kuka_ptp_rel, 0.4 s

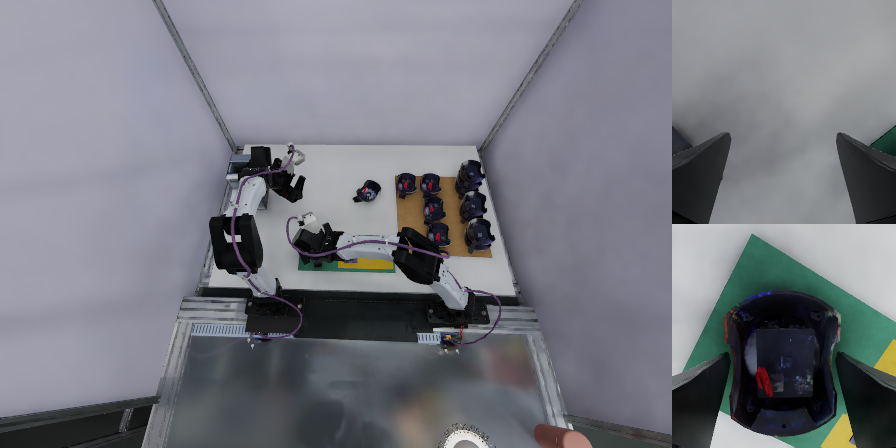R joints 72 130 98 -28 26 35, 211 177 33, 55 30 -78, 50 -87 2, 87. L joints 4 94 72 -32 29 34, 401 272 144, 53 -44 -72, -64 -77 0, 86. Camera -182 57 966, 47 5 -88, 4 -100 -3

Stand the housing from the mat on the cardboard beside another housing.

R: GRIP(87.4)
L: PTP_REL {A1 0.00, A2 0.00, A3 0.00, A4 0.00, A5 -0.12, A6 0.00}
L: GRIP(87.2)
